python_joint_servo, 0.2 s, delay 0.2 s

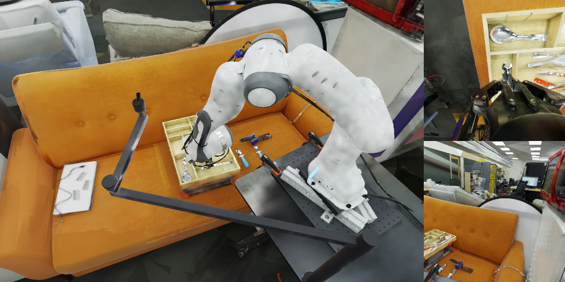R joints 54 54 -7 -119 45 169 109, 373 320 187, -6 1 -100, 96 -27 -5, 11. Camera -259 655 1265, 55 -31 -78, -49 -87 0
arm.servo_j([0.936, 0.943, -0.118, -2.082, 0.785, 2.947, 1.908])
arm.gripper.move(0.011)

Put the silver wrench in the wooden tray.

arm.servo_j([0.927, 1.024, -0.108, -2.014, 0.798, 2.951, 1.917])
arm.gripper.move(0.000)
